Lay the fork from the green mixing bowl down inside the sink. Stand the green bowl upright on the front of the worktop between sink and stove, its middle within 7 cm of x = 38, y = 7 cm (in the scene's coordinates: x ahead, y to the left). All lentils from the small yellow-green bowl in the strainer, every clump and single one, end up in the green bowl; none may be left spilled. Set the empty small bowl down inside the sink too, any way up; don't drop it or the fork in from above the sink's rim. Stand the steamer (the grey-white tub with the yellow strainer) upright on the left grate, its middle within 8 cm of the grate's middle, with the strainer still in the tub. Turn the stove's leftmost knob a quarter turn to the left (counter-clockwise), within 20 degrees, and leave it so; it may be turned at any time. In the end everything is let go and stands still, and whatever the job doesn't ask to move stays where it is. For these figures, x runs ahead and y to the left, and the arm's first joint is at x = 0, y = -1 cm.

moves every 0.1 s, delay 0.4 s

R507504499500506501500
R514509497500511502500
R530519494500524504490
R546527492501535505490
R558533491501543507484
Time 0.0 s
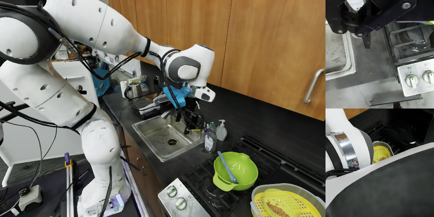C528 R520605395478597503467489594089e430502349

R564536490501547508493
R567538490500549509487
R568539491500549510493
R568538491500549509487
R569538490500549509493
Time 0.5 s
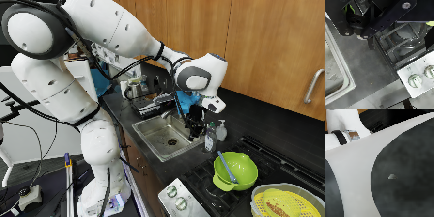C528 R530612392476596512500488599074e440501353

R569538490499549509487
R569538489499549509493
R567536490500547509487
R564535490500545508494
R553528492500536506492
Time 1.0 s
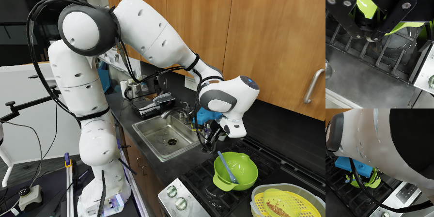C528 R551626388477594527558490581056e463502360

R543521493500528505500
R529511497500518503500
R520504499500511501500
R513499500500507500500
R510497500500505500500
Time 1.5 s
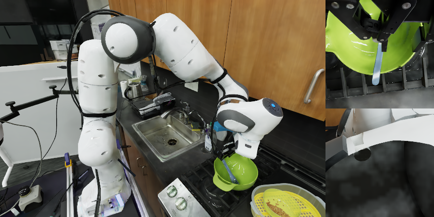C528 R571639384485592537591498541042e482509364

R509497500500504499500
R508498500500503499500
R506499500
R504500500
R502500500
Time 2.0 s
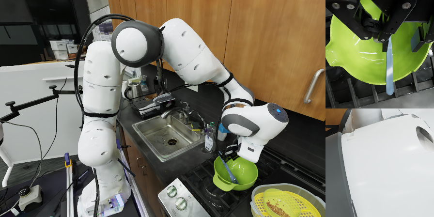C528 R575641383487592538595501531041e486511365

hold
hold
hold
hold
R498509504
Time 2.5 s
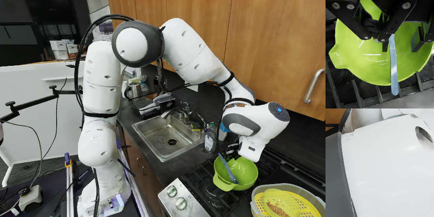C528 R577640383489592538596500529041e487511365

R497518509
R495532515499499500500
R492542520
R491543520498498499500
R490540518499497499500
R492529513499497499500
R493519509500497499500
R495509505501497498460
R496503504501496498460
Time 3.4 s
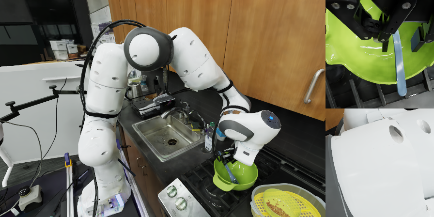C528 R576652388489592537596501526041e492515368

R496500503501496498462
R496499503501496498473
R496499503501497498483
R496500503501497498487
R496500503501497499487
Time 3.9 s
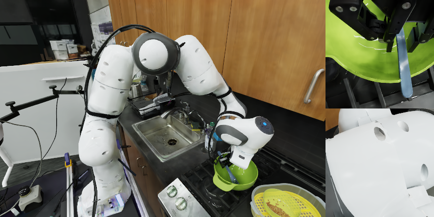C528 R575658390488592536596502526023e495518370

R496499502500498499487
R495492503
R495484504
R493465509
R492446514
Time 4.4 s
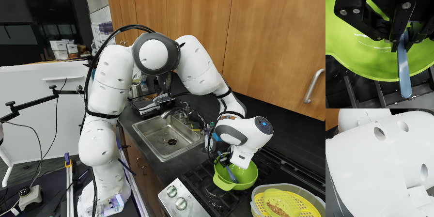C528 R575658391489592537596500529014e495517370

R489437519
R484434522
R483446518499502503490
R483460511499502504490
R486476503498502504490
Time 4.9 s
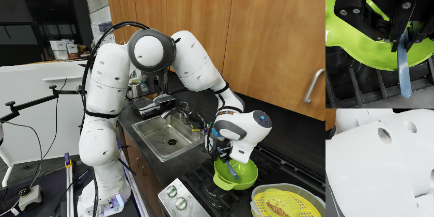C528 R576652394491592537595497530014e491515370

R488488497498502505490
R491494495498502505490
R492496494498502505490
R493495494498502504490
R494495495498502504490
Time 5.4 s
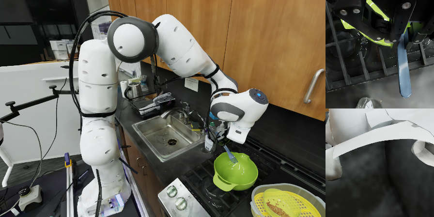C528 R574636402492592538595496531014e481508368

R495494496498501503490
R497495498
R499496500
R500498501
hold
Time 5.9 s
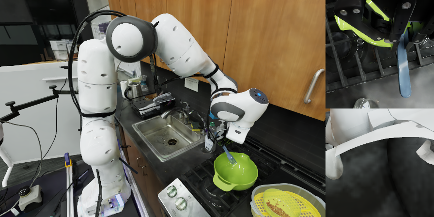C528 R572636401490592537595499530014e480508368

hold
hold
hold
hold
hold
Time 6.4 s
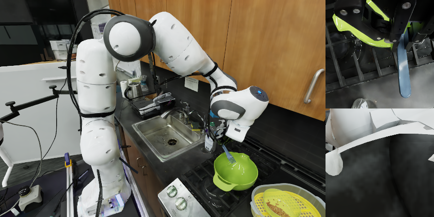C528 R571634401489592537596500529014e479507368

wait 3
R495502507499496499490
R488502515499493497490
R473503532497485494490
R459504546496478492490
R448504557496472488490
R443503562496469486490
R441505561496468485490
R443506559496467485490
R447512558496467485490
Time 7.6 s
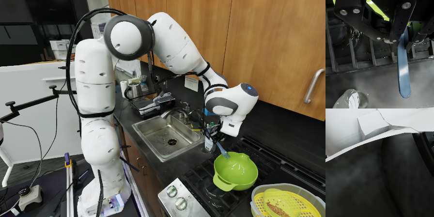C528 R564636410486594531590499543014e477507370

R451517558496467485490
R456525559496467486490
R461531560496467486490
R466539562496467487490
R469546565496468488490
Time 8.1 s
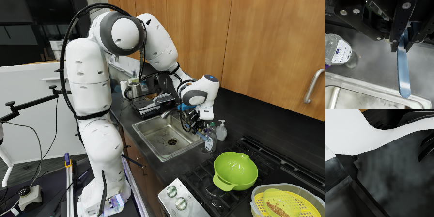C528 R543639435489597520566492575014e469505374

R471550567496470489490
R473552570496471489490
R477556566497473490490
R481560562498475491490
R488567552498479492490
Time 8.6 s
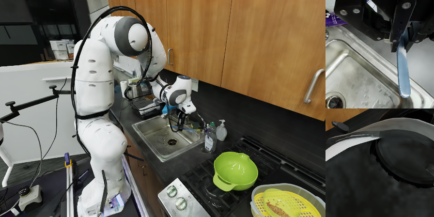C528 R526649457498600509527491596014e469508385

R492573544499482493490
R497580535499485494490
R500585528500487495490
R504588521500490496490
R506589517501492496490
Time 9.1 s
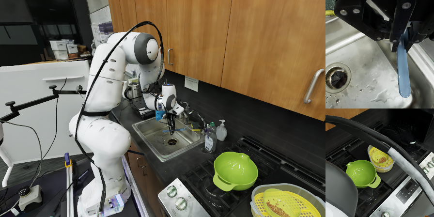C528 R514668476508600504492496600014e474520404

R506584515502494497490
R505578514502494497490
R504568513502495498490
R504560513502495498490
R504550513503496498490
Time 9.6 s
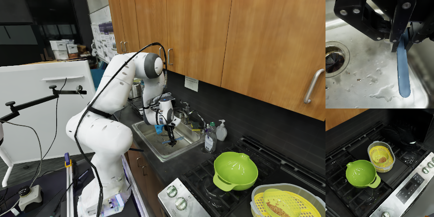C528 R513697482512599502478501597014e476539422

R504543512503496498490
R503533511503497498490
R502525510503497499490
R501517509503498499490
R500511508503498499490
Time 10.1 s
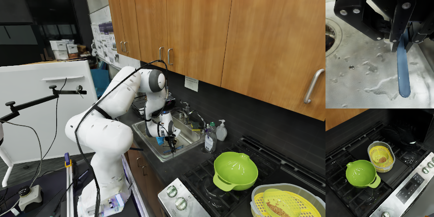C528 R514718483514599502473502596014e478558431

R500507507503498499523
R499506506503498500523
R499505505503499500523
R499505504502499500514
R499505503
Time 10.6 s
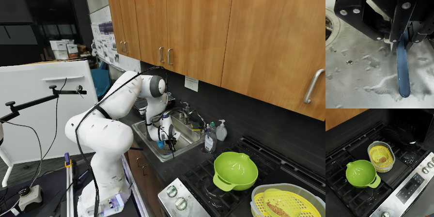C528 R515725484515599502471502596014e478566433

R499504502
R500502502
hold
hold
hold
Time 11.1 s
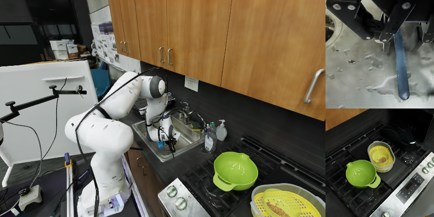C528 R514726485515599504471501596037e478567433

hold
hold
hold
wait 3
R499489498
R499479498
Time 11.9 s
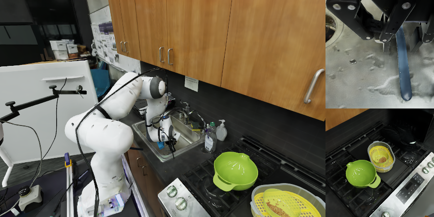C528 R515727486515599504470500595037e477567433

R498456496
R496434493
R495416488
R493405483
R494403473497499502500
R495405465496498502500
R500412453496495502500
R505418445496493503500
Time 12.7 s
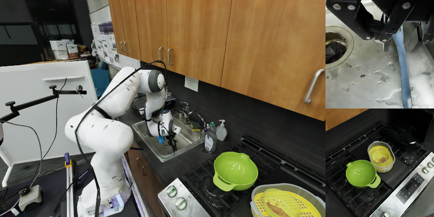C528 R516712489516598507470498595037e477556430

R510425436496491503500
R514429430495489503500
R516431427495487502500
R517433426496486502500
R517433426496485501500
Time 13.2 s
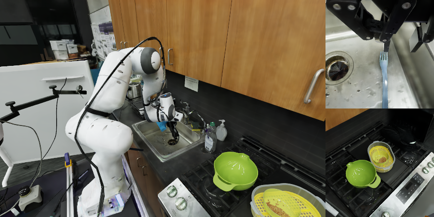C528 R520682481516598506465500594037e474530416

R517434426496486501500
R517438426496486502500
R517443427496486502500
R519451426497486502500
R521458426497486501500
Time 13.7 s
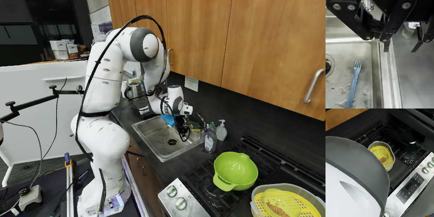C528 R531660458514599505450503587037e474513393

R525468423497486501500
R528476422497486501500
R531484421497486501500
R533489421497487502500
R531492426497488502500
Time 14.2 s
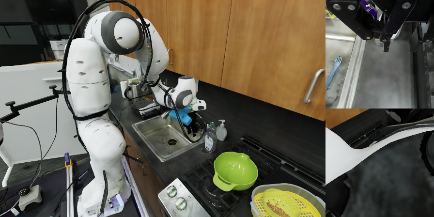C528 R542643433512599503436506576037e466504375

R529493433497488502500
R523492449498491501500
R519493463498493501500
R511495479499496501500
R505496490499497502500
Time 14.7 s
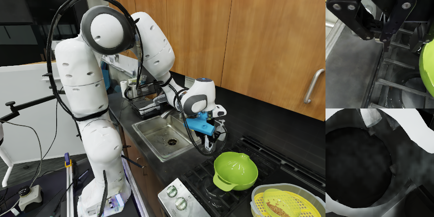C528 R556639405512599502424508564037e464502366

R502498495
R501498497
R501498497
R501498497
R502498497
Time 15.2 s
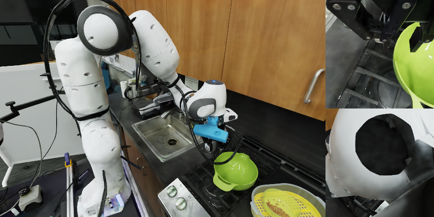C528 R562637394512599501419509558037e465502364

R502499498
hold
hold
hold
hold
